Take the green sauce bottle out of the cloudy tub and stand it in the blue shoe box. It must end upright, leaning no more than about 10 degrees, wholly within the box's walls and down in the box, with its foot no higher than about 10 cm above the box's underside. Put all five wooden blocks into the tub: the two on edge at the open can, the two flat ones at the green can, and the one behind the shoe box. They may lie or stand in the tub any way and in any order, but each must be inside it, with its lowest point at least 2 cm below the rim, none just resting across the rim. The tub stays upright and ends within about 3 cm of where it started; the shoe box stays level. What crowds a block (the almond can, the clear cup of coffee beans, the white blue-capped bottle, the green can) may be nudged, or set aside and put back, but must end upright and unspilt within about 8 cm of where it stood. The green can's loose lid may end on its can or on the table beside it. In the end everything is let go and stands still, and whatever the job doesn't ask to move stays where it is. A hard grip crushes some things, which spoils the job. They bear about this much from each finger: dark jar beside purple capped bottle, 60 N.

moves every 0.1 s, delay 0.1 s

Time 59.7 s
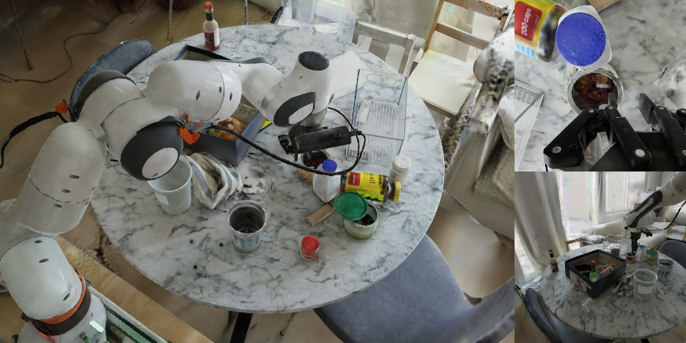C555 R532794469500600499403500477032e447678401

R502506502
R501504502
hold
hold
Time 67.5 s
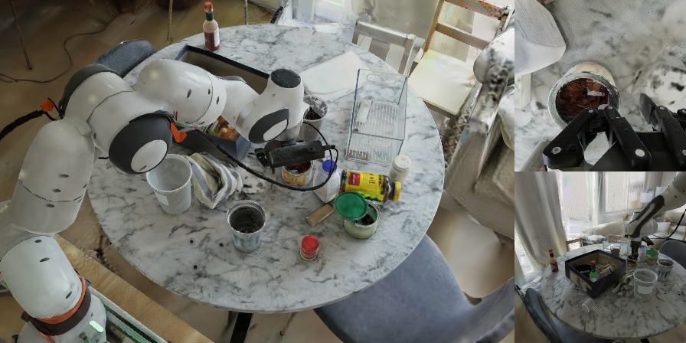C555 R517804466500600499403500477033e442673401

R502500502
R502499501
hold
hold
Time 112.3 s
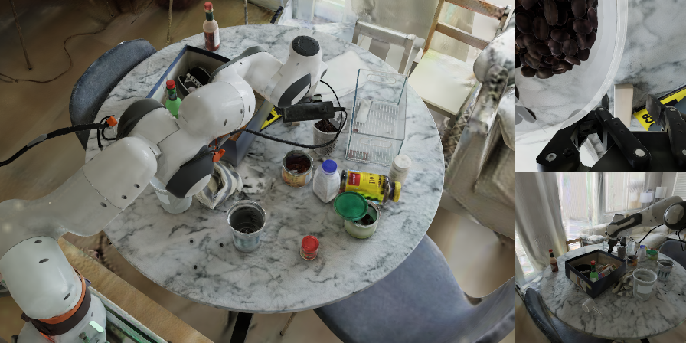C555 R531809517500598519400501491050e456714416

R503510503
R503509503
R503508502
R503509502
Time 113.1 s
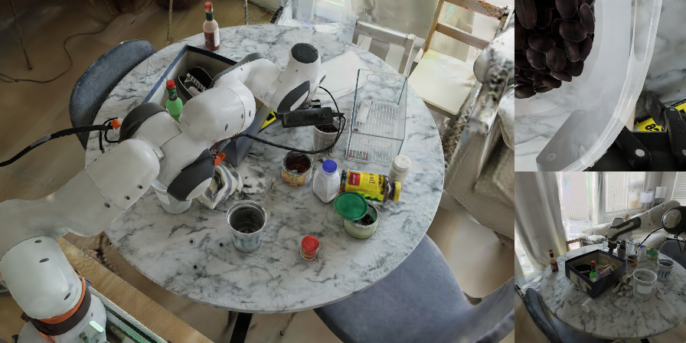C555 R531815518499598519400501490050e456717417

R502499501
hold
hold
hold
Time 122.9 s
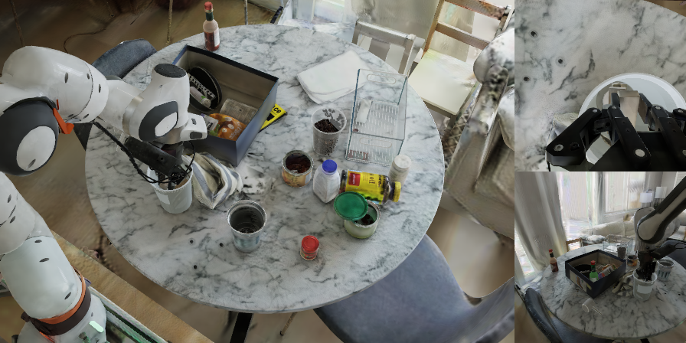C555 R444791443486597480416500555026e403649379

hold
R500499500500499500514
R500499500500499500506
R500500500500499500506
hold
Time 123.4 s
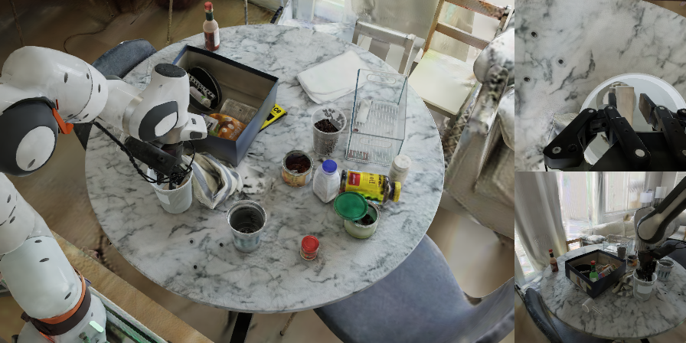C555 R444790443486597480416500555031e403649379

hold
hold
hold
hold
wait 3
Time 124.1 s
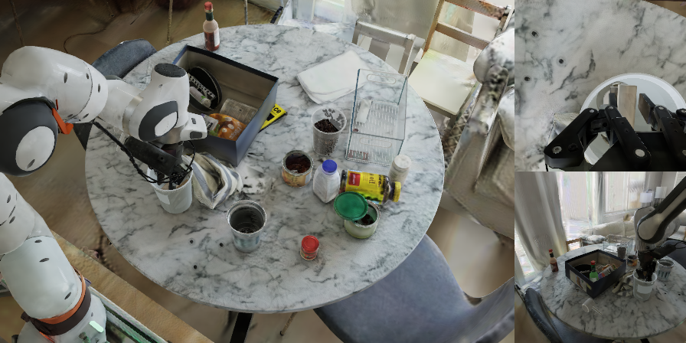C555 R444790443486597479416500554031e403649379

R499488499
R499475498
R499457499
R499442502
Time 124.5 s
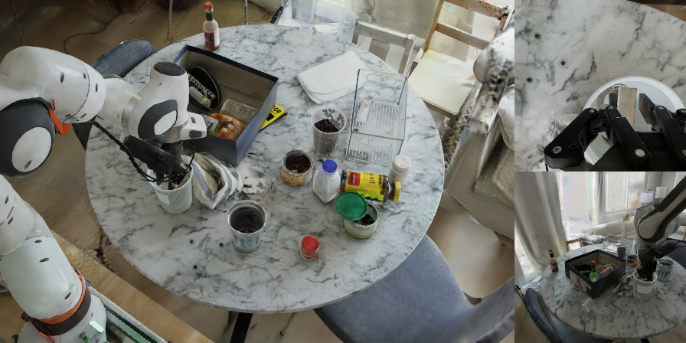C555 R444788442487597478416500554031e401649378

R499438504502501500512
R498440505502502501512
R497450505502502501519
R497460505502502502510
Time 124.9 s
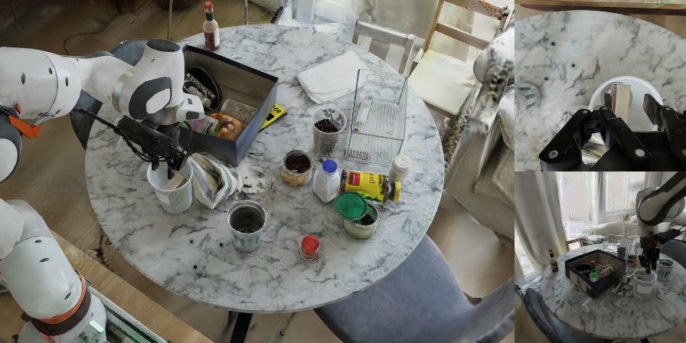C555 R444771442489597477415503553043e392648371

R498470506502501502516
R498476507503501503508
R498484507503501503506
R498491507502501503500
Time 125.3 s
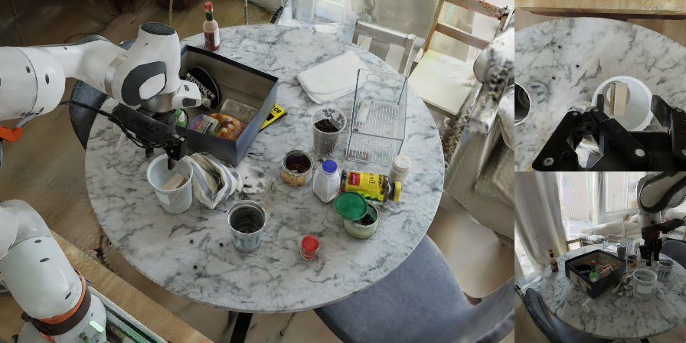C555 R444762442490597477416503553060e387648367

R498495506502501503500
R498497506502501503500
R498498506502501503500
R498498506502502503500
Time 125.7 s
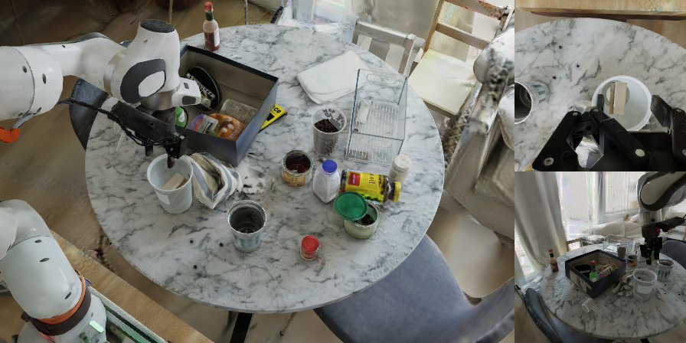C555 R444761442489597478415503553060e386648367

R498498506502501503500
R499499505
R500500503
R500501502
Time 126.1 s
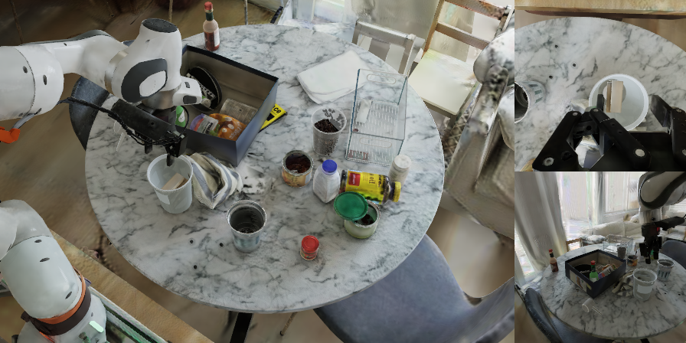C555 R444760443487597480416500554060e387648366

R500502501
R500502501
hold
hold
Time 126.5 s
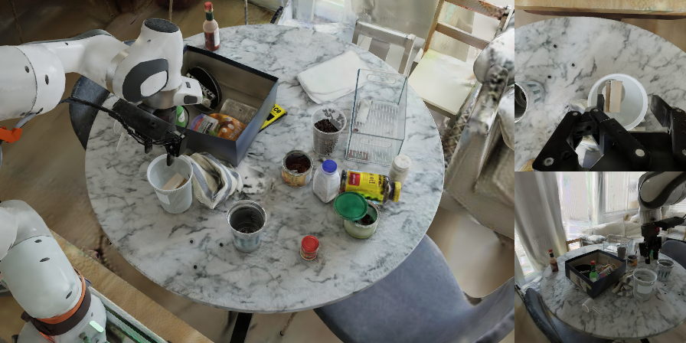C555 R444760443486597479416500554060e387648367

hold
hold
hold
hold
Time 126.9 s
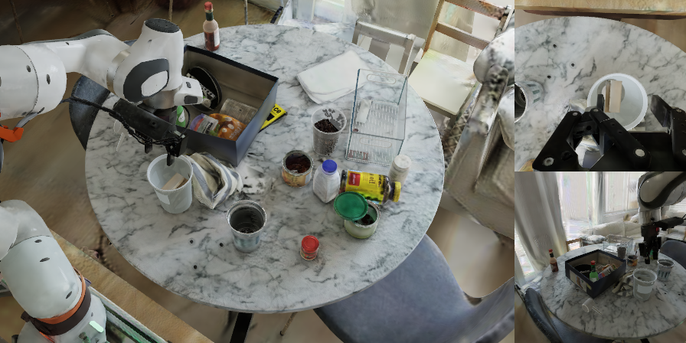C555 R444760443486597479416500554060e388648367

hold
hold
hold
hold
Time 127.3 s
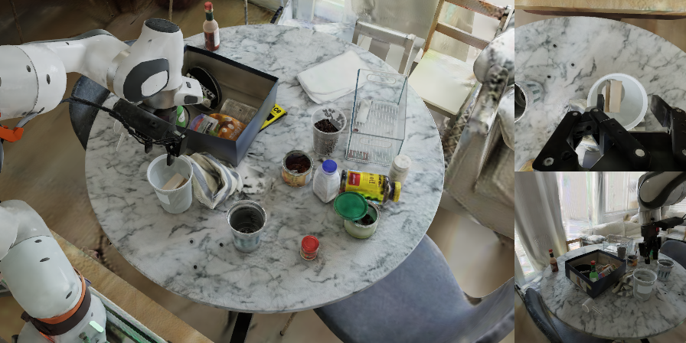C555 R444760443486597479416500554060e388648367

hold
hold
hold
hold
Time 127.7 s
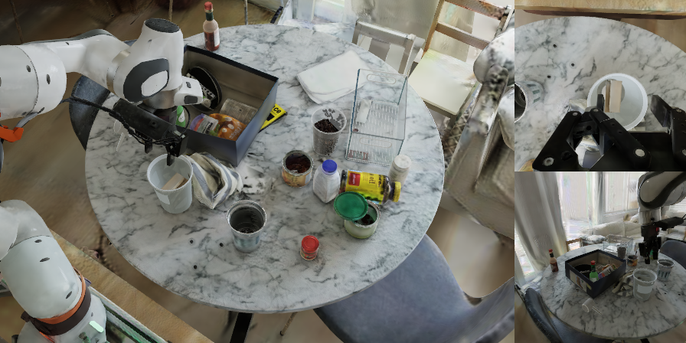C555 R444760443486597479416500554060e388648367

hold
hold
hold
hold
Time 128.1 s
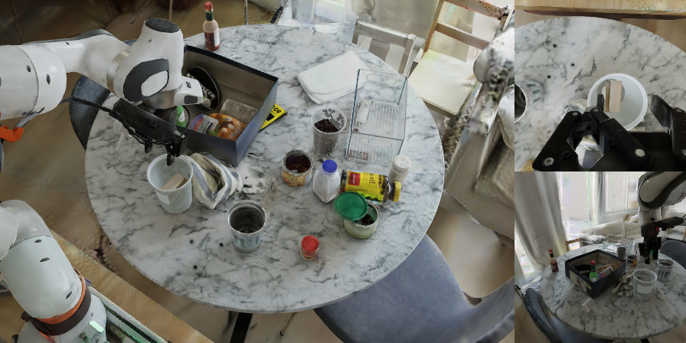C555 R444760443486597479416500554060e388648367

done
